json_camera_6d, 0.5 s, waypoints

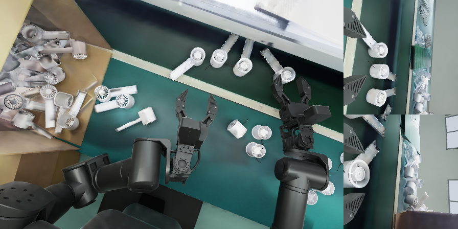R 436 -136 704, 9 -91 41, 99 10 1, 73. L 85 -62 605, 21 -80 56, 97 22 -5, 70. Camera 758, -1 -8 -100
{"right": {"position": [0.436, -0.136, 0.704], "rotation": [0.047, -0.403, -0.914, 0.995, 0.102, 0.006], "gripper": 0.073}, "left": {"position": [0.085, -0.062, 0.605], "rotation": [0.085, -0.553, -0.829, 0.975, 0.218, -0.045], "gripper": 0.070}}

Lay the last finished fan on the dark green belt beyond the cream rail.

{"right": {"position": [0.436, -0.130, 0.683], "rotation": [0.048, -0.405, -0.913, 0.995, 0.094, 0.010], "gripper": 0.074}, "left": {"position": [0.085, -0.062, 0.605], "rotation": [0.086, -0.556, -0.827, 0.975, 0.219, -0.046], "gripper": 0.070}}
